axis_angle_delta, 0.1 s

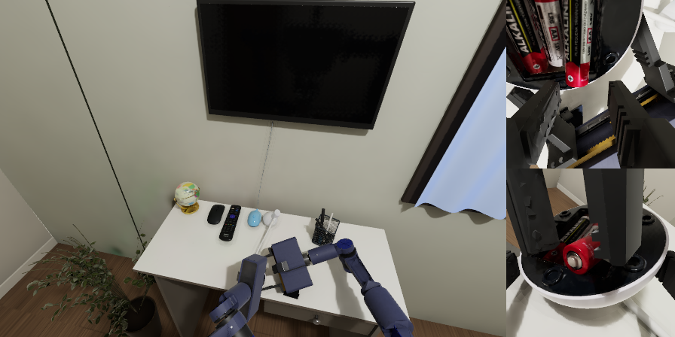R 462 -42 43, -12 93 -35, 85 27 44, 79. L 442 -43 67, 63 -34 -69, 67 -20 71, 28. Base. Camera 40 -3 783, 80 -2 -60, -2 -100 1

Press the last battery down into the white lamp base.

right gripper: 6.6
left position: -0.3 -0.1 0.1; rotation: 0.03 -0.93 -0.37 1.1; gripper: 2.8
base: 0.0 0.0 0.0
